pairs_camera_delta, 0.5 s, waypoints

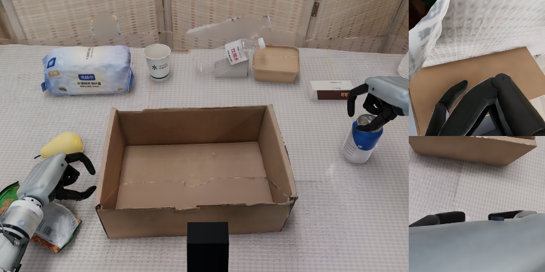R 306 -31 739, -55 54 63, -17 -82 55, 27, tips 1 102 112, -14 124 141, -18 80 87, -32 84 75, -49 86 65. L -234 93 762, 86 6 52, -20 -88 42, 27, tips 17 95 117, 41 119 142, 31 82 79, 47 86 69, 60 82 58. Camera 689, 0 -65 -76

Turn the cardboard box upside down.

R: position x=-56 y=+35 z=-9 rotation rx=+2.6 ry=-7.8 rz=+12.2 grip=-3 little little_x=+0 little_y=+0 little_z=+0 | L: position x=+0 y=+0 z=+0 rotation rx=-0.1 ry=+0.0 rz=+0.0 grip=-2 thumb thumb_x=+0 thumb_y=+0 thumb_z=+1 index index_x=+0 index_y=+0 index_z=+0
